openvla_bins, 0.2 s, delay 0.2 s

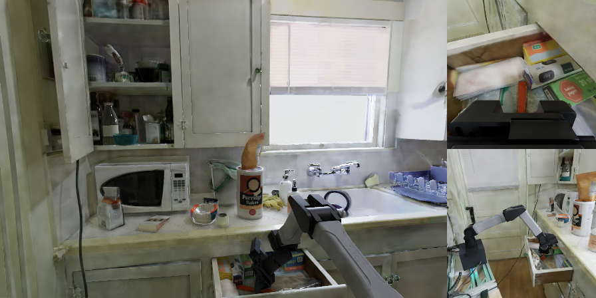R 133 546 851, -71 67 22, 21 -9 97, 20. Camera 449, -1 -99 -11

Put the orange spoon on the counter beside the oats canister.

128 128 128 128 129 129 0
